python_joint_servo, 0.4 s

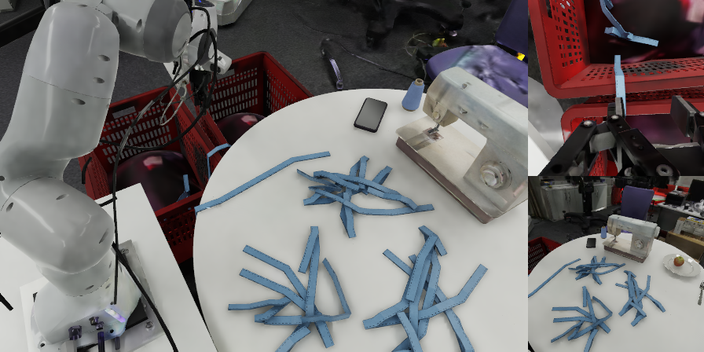R joints 30 42 19 -100 -9 136 54, 421 487 60, -14 3 -99, 5 100 2, 50. Camera 144 -432 843, 31 55 -77, 87 -49 0
arm.servo_j([0.525, 0.740, 0.326, -1.742, -0.163, 2.370, 0.940])
arm.gripper.move(0.050)

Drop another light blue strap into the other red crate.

arm.servo_j([0.605, 0.919, 0.192, -1.718, -0.293, 2.594, 0.977])
arm.gripper.move(0.051)
